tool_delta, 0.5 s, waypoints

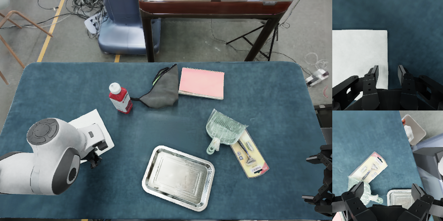R 348 458 12, 0 100 0, -39 0 -92, 85. L -279 721 111, 1 100 -1, 53 -1 -85, 36. Camera 758, 0 92 39, 100 0 0

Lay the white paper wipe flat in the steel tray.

R500499501499500500500 L500495522500500500499
